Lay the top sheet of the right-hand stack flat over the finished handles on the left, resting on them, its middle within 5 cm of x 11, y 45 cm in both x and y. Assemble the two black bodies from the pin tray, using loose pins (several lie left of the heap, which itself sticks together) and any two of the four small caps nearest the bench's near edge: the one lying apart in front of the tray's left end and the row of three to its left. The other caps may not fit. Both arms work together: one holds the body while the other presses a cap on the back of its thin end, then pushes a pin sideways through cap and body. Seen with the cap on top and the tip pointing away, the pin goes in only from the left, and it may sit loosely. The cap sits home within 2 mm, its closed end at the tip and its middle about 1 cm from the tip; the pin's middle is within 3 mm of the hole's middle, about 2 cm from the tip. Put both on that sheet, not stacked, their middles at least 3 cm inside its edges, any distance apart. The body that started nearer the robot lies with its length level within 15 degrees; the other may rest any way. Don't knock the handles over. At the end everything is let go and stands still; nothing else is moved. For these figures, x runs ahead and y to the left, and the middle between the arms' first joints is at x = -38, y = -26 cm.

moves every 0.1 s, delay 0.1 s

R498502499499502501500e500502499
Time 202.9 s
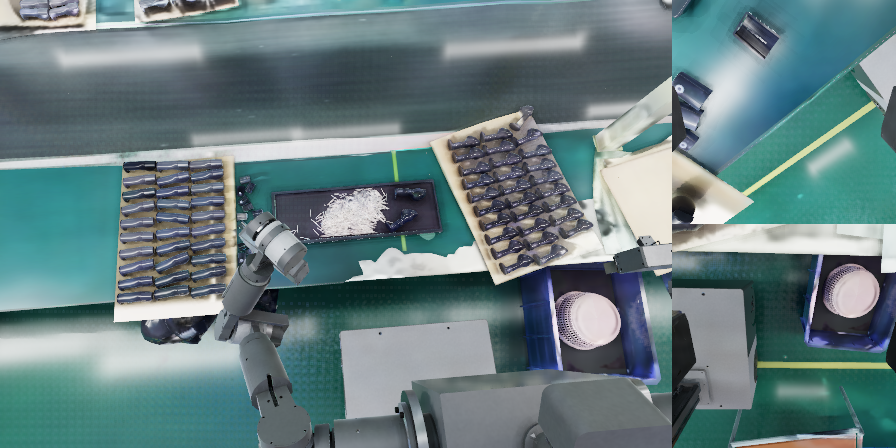C574 R672747294501600502600499510086e710720275 L466760297501600494579496439086e444730260

R495506495496506505500e501508495 L503498501
R489511489492512510500e502515489 L502498501
R484515484487518515500e503522483 L501499501
R480517481483524518500e504528477 L502499501
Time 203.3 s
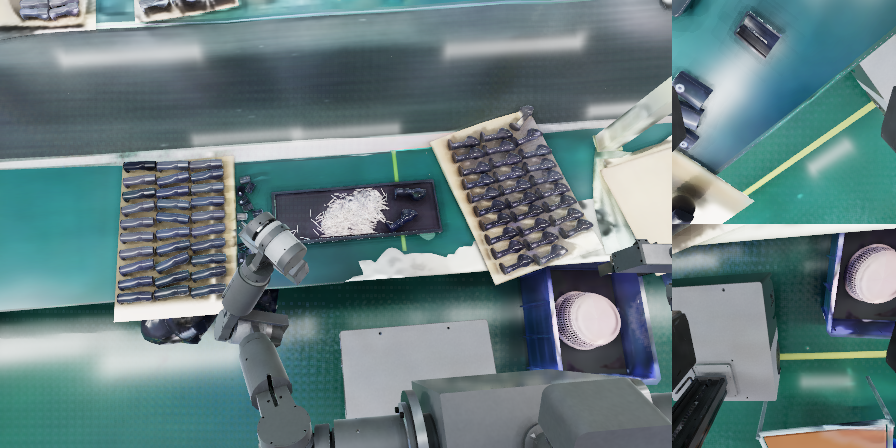C574 R668750291490599494599510496086e711725271 L466760297501600494579496439086e443730260

R479517479479529520500e505531470 L502499501
R479515480474534521500e506533463
R481512482470539522500e506532456
R487508485466542522500e506531449
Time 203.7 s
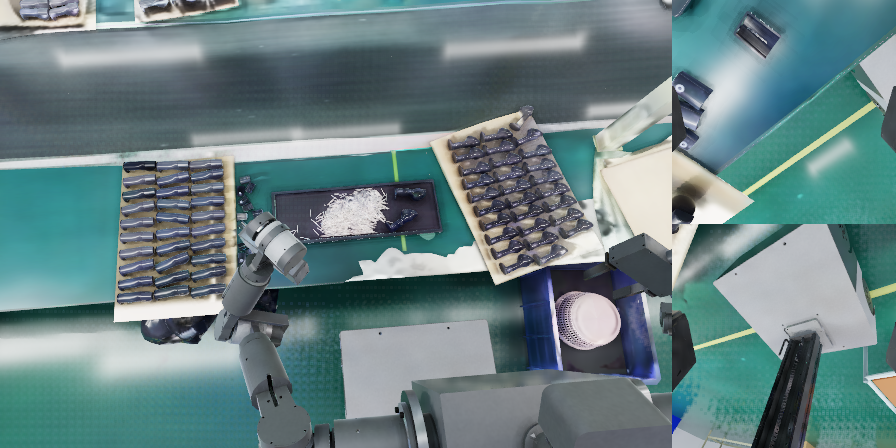C574 R659756283453585476578528445086e713738257 L466760297501600494579496439086e444730260

R496506491462544521500e506527444
R506506497460546520500e505521440
R517507501459546519500e505515436
R530509503458546519500e504508435
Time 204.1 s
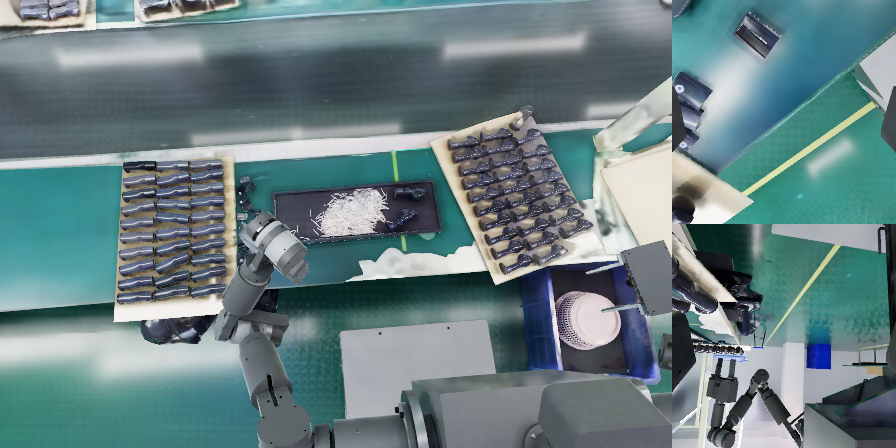C574 R659759281416551484517497401086e715748234 L466760297501600494579496439086e444730260

R543512504459545518500e503501436
R553515502460543517500e503495439
R560517498464541516500e502490444
R564517494468538515500e501486449
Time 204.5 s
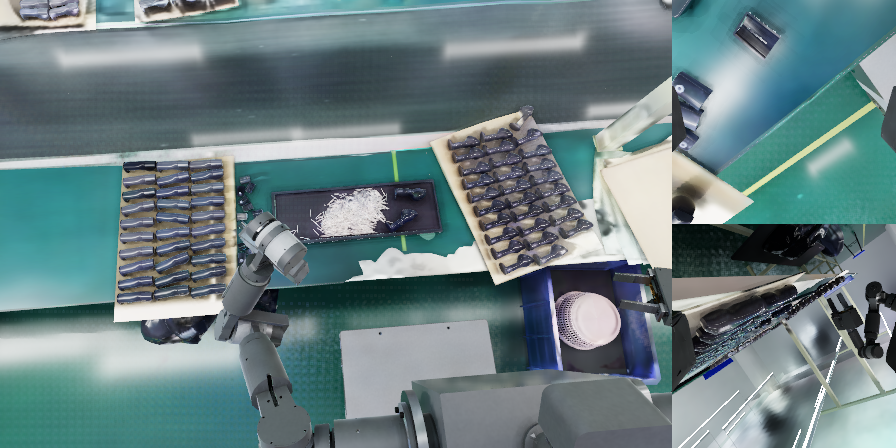C574 R678764282407528523464439429086e717748208 L466760297501600494579496439086e444730260

R564516489472534514500e501484456
R559513486477529512500e500484464
R550510486483524509500e499486472
R537507488488517506500e499489479
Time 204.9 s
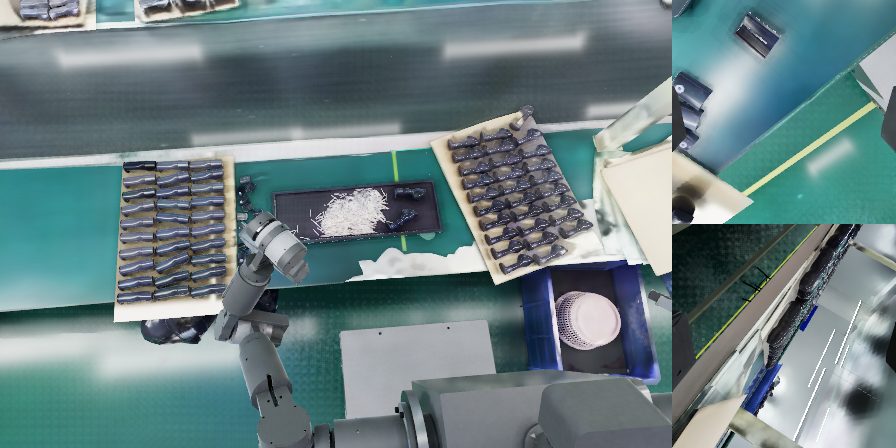C574 R704770278421526555456413478086e717742191 L466760297501600494579496439086e444730260

R521504492493510504500e500493488
R507501497497504502500e500497495
hold
hold
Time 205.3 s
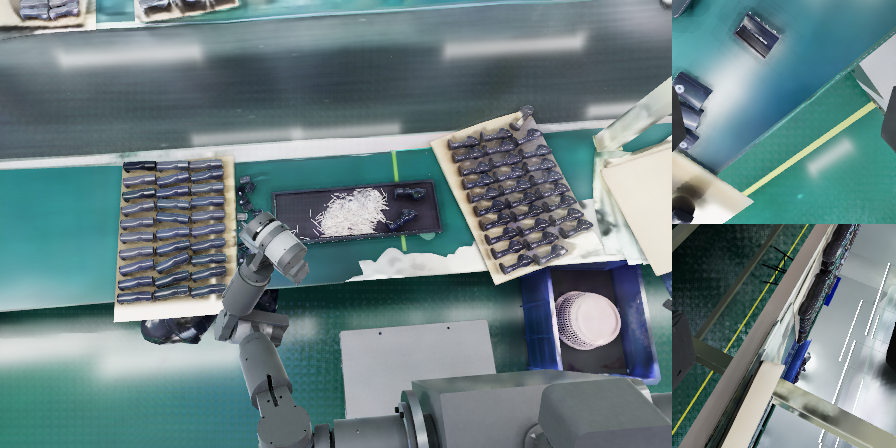C574 R712771276428528563458410492086e716739186 L466760297501600494579496439086e444730260

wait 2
R502502515501507507500e493510505
R508508550502522524500e478529517
R511514572501532538500e466540528
R508513558500525532500e470532524
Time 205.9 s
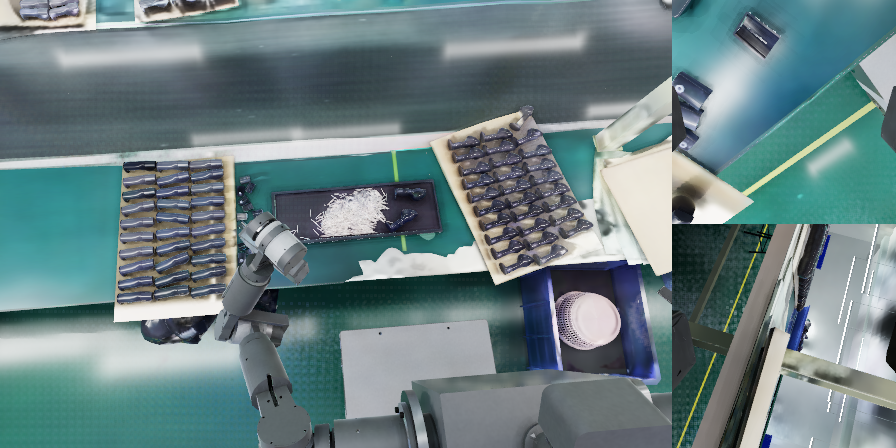C574 R715773289439512578479402498086e712745189 L466760297501600494579496439086e444730260

R503507525500510514500e486514512
R500501505500501503500
hold
hold
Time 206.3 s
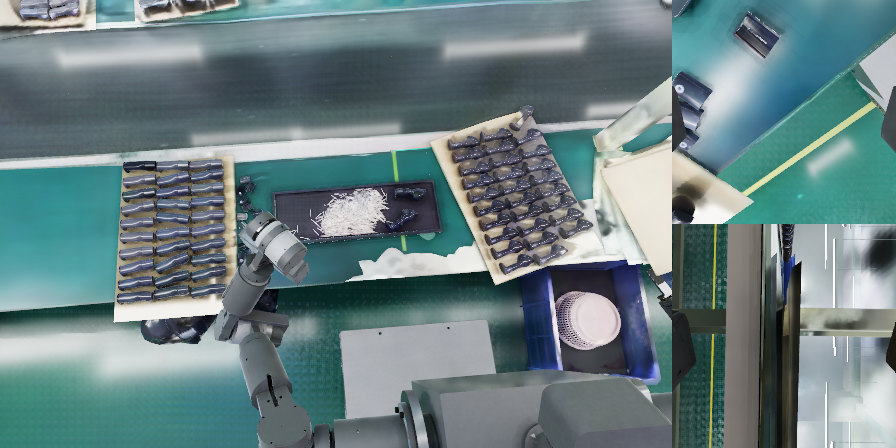C574 R716776299450500587499400500086e706752195 L466760297501600494579496439086e444730260

hold
hold
R500500500500500500460
R500500500500500500460
R500500500500500500460
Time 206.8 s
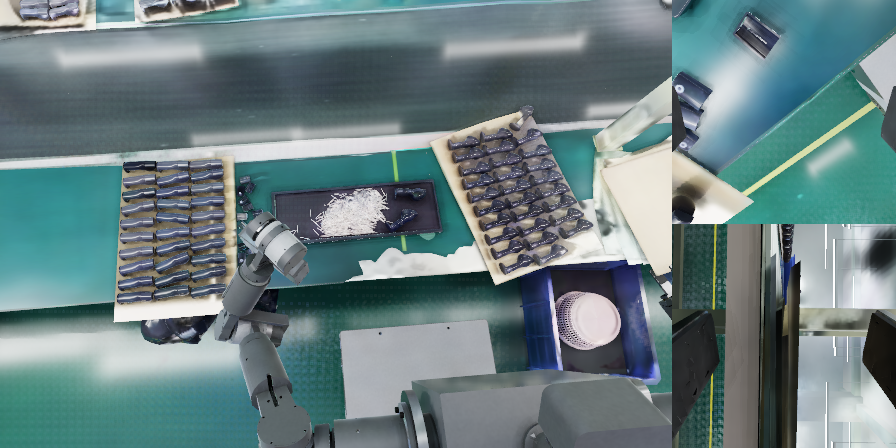C574 R716776299450500586499400500058e706752195 L466760297501600494579496439086e444730260

R500500500500500500460
R500500500500500500466
R500500500500500500482
hold
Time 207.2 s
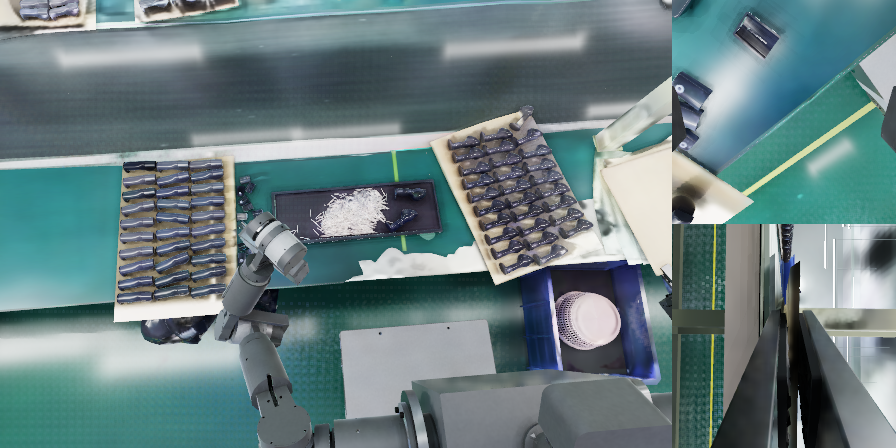C574 R716776299450500586500400500003e706752195 L466760297501600494579496439086e444730260

hold
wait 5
R500491499502500501499e498500498
R500473497506500502499e497500494
R500470496507500502499e497499493
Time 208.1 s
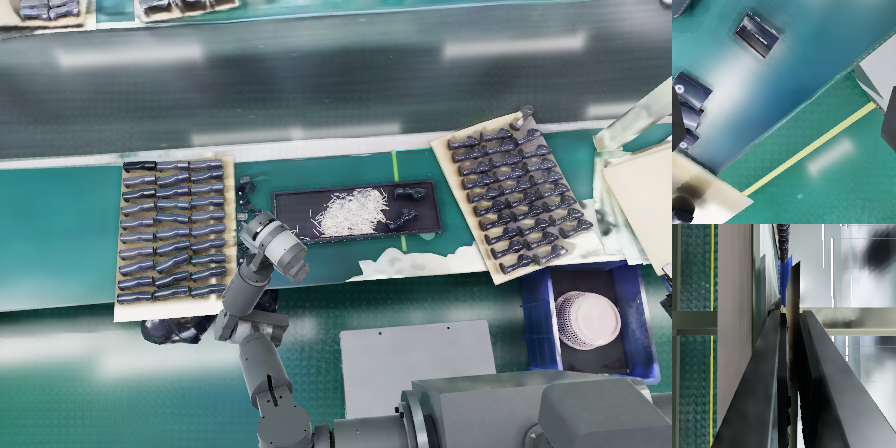C574 R717773299450498586502400498003e705752194 L466760297501600494579496439086e444730260

R500485497503500501499e498500496
R500497499
hold
hold
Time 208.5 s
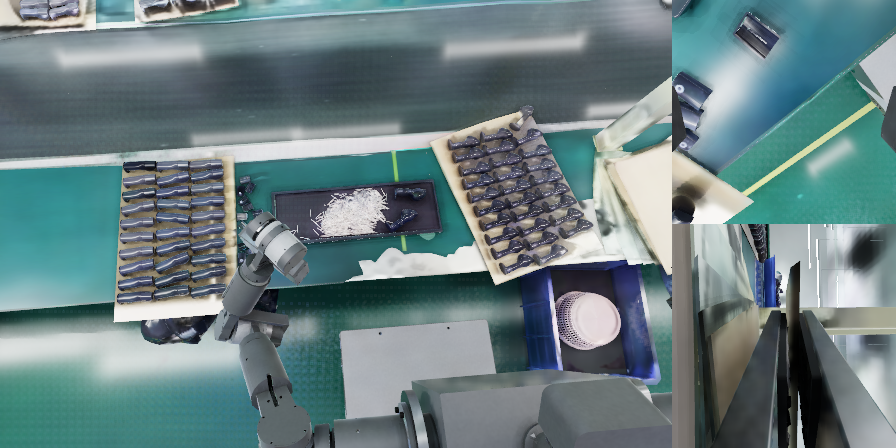C574 R717767299450493586503400494003e705752193 L466760297501600494579496439086e444730260

hold
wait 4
R496500500501501500499e497500498
R485501500503501500499e492501492
R471501500505502500499e485500485
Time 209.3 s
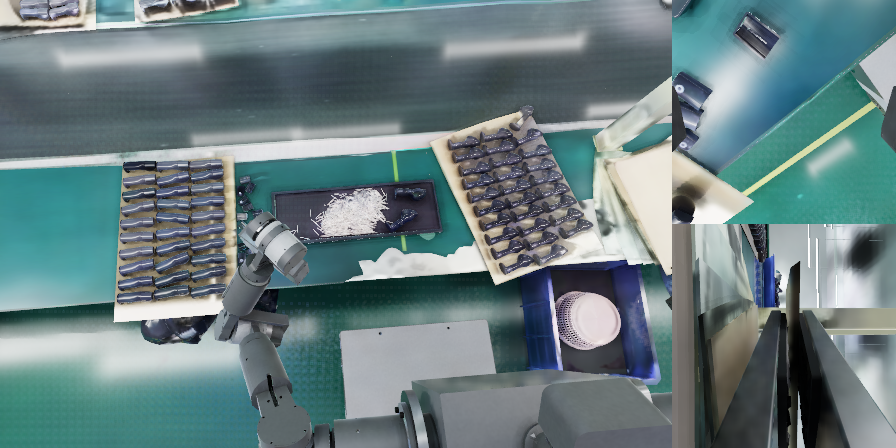C574 R715767298450492587502400492003e703752192 L466760297501600494579496439086e444730260

R459499499507503501499e478499479
R451497498508505503499e473497475
R448494496508508506499e469494472
R450491495506510508499e467491470
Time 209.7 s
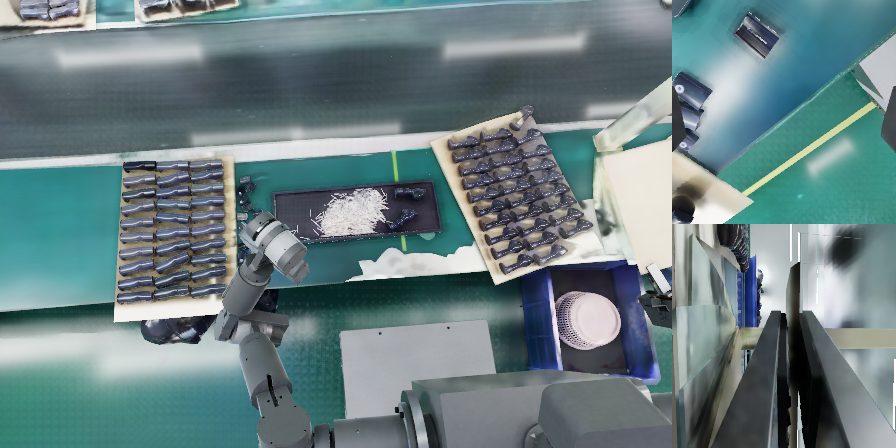C574 R697766298456481588503402481003e694751183 L466760297501600494579496439086e444730260

R456489494503511509499e467489472
R463489494501512510499e468487474
R471490495500511510499e472487479
R480493497499509508499e479489485
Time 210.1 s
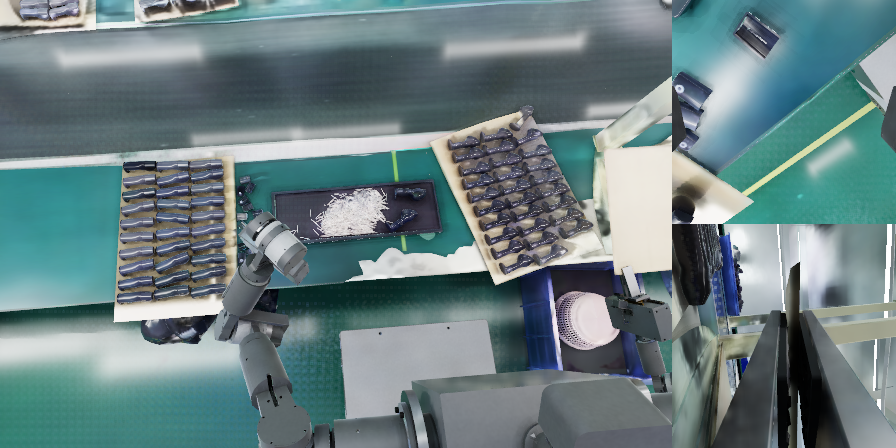C574 R680761296474473593511404475003e681747172 L466760297501600494579496439086e444730260

R490496498498505505499e487493491
R496498499e494497496
hold
hold
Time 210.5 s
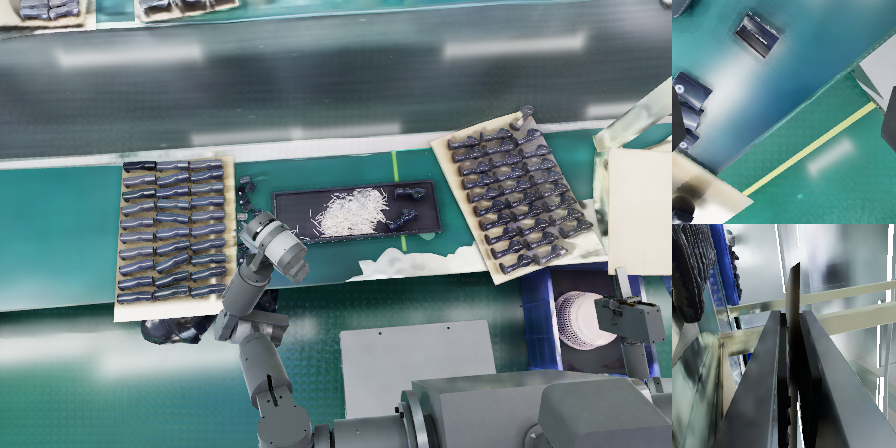C574 R676759296482473594516404475003e676744168 L466760297501600494579496439086e444730260

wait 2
R494501500e497500500
R475503499500499498499e493498498
R452504498499498496499e488496496
R435501496499498495499e483493494
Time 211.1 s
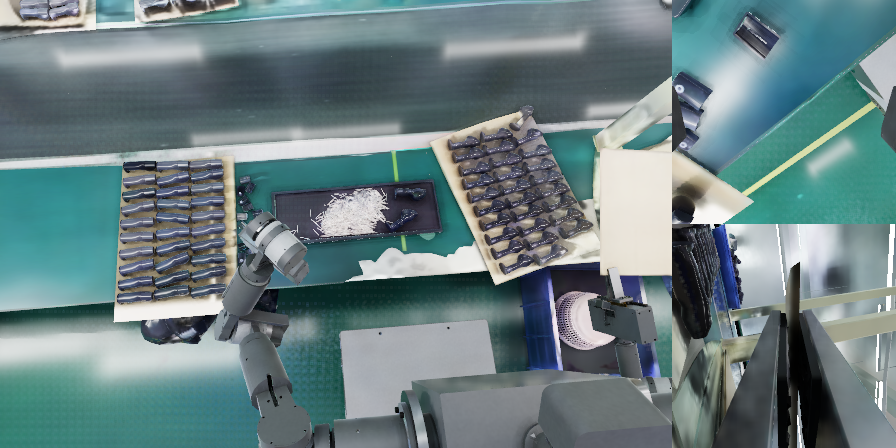C574 R668760296480473594513404476003e673743168 L466760297501600494579496439086e444730260

R424495494500498495499e479492493
R421488493500497496499e478491494
R425481493501497496499e478490494
R436478493501498496499e479491496
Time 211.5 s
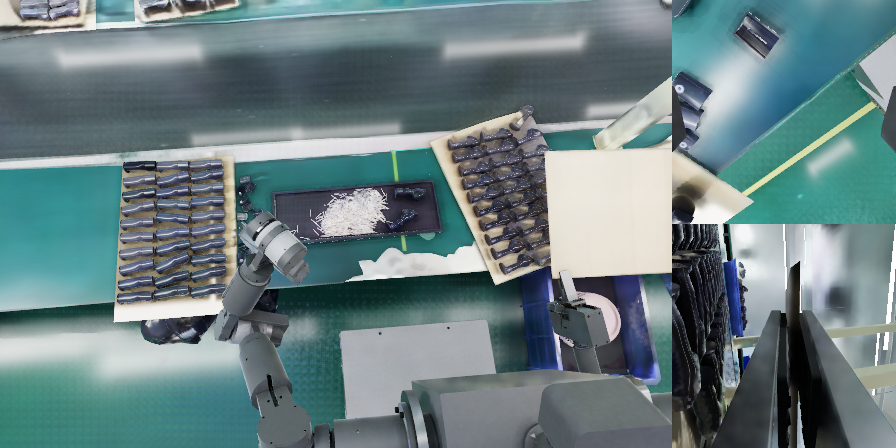C574 R636757294475475594506403476003e665740165 L466760297501600494579496439086e444730260

R452479495501499497499e483492497
R471486497e490495498
R489494499e496499500
hold
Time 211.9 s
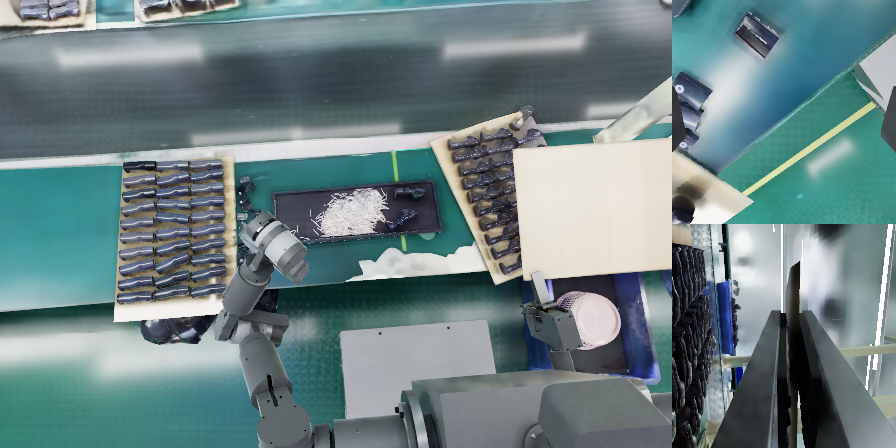C574 R619750292472475593503403475003e659737164 L466760297501600494579496439086e444730260

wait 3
L502501501e500500500
L509503503500501498500e502501500
L518506505500503495500e503503500
L528509507501504492500e505504500
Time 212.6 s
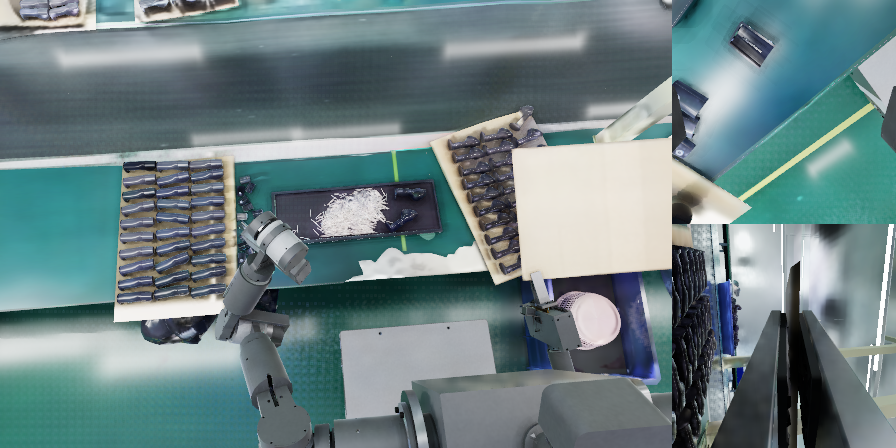C574 R618750292472475593503403475003e659737164 L469761298503600494578494438086e444730260

L537511508501504490500e506505500
L545512508500505488500e508506501
L553512508500505486500e510506501
L561511507500505484500e511507501
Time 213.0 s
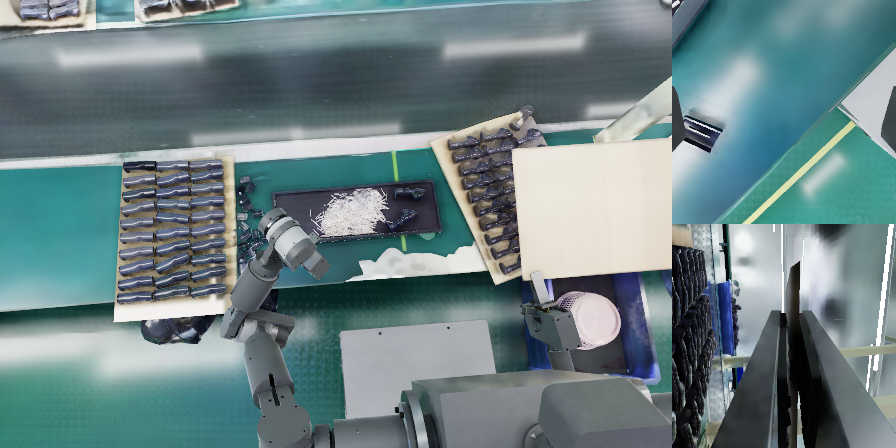C574 R618750292472475593503403475003e659737164 L486765302518598495572483433086e447732261

L567509505500505482500e512508501
L573507502499504480500e514509500
L576504501498503479500e515509500
L579499499498502478500e516509500
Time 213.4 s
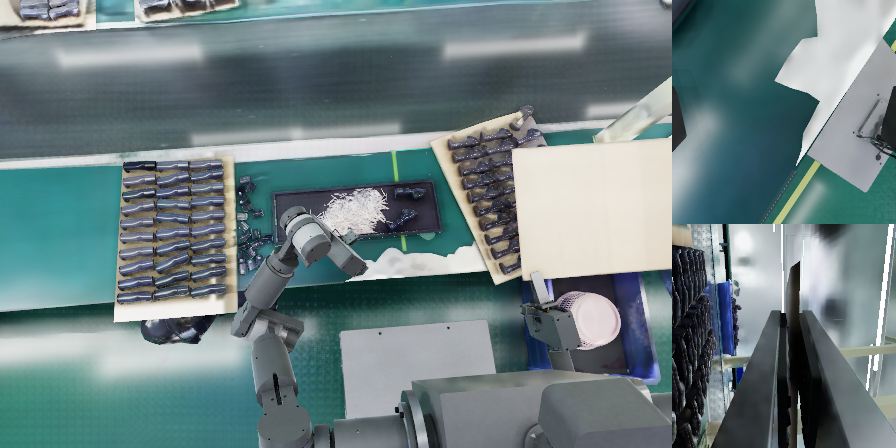C574 R618750292472475593503403475003e659737164 L515769304544589492560464429086e453735261

L580494497497501477500e517509500
L579490497496500477500e517509500
L578485497496498477500e518509500
L575481497495496477500e518509498
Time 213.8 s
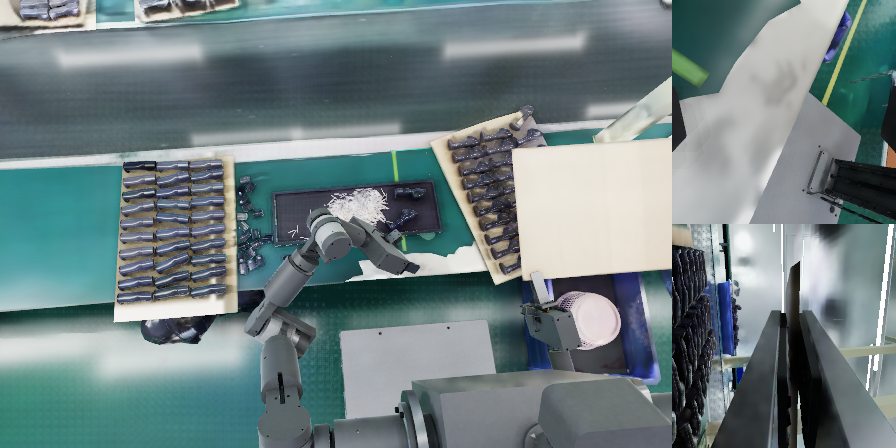C574 R618750292472475593503403475003e659737164 L549766303572569488544443430086e460739261

L571479498494495477500e519509498
L567477500494494478500e519508498
L561476503493493479500e519507498
L555476506492491481500e519507498
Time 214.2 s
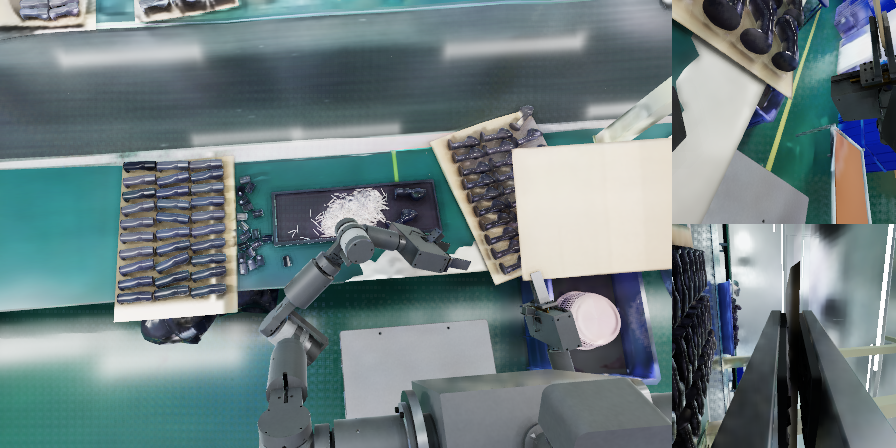C574 R618750292472475593503403475003e659737164 L579756303591540490527425439086e467743260

L549478508491490482500e519507497
L543480510491490483500e518506496
L537483513492489485500e517505496
L531486514492489487500e516505496
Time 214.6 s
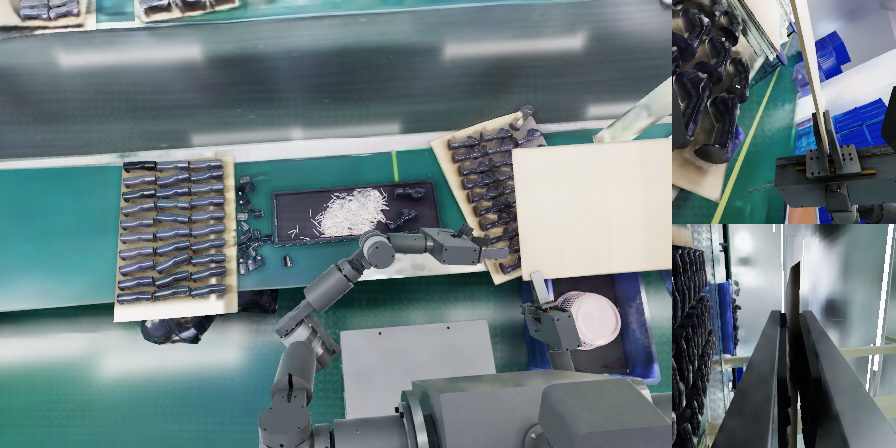C574 R618750292472475593503403475003e659737164 L599747307599515501513413452086e475745259

L526490514491489489500e516504496
L522492515492489491500e515504496
L518495514493490492500e514503496
L515498513493490493500e512502497
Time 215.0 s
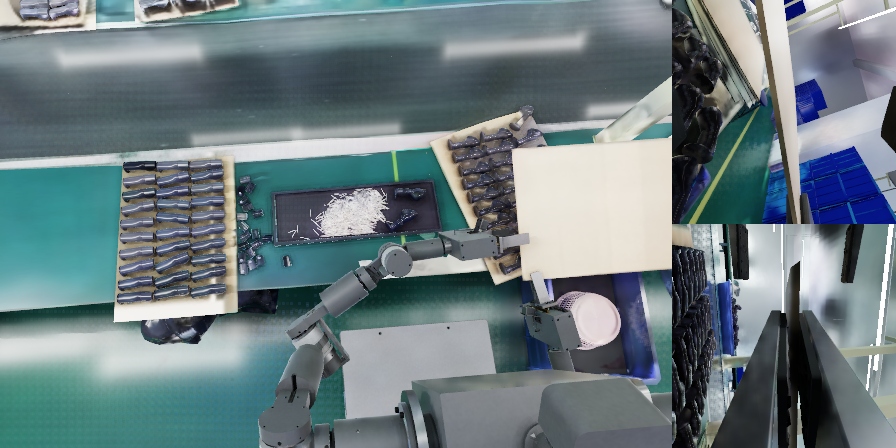C574 R618750292472475593503403475003e659737164 L610743313599500517506407464086e482747258

L512500512494491494500e510502497
L509501510495493496500e509501498
L506501508495495497500e507501498
L504501505498496498500e505501498
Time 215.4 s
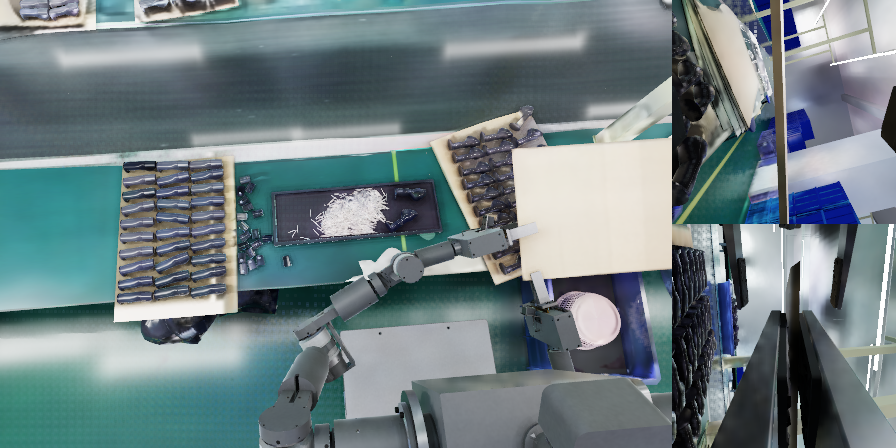C574 R618750292472475593503403475003e659737164 L615743318596494528502404473086e486748256

L502501503499497499500e502501499
Le501500500
hold
hold
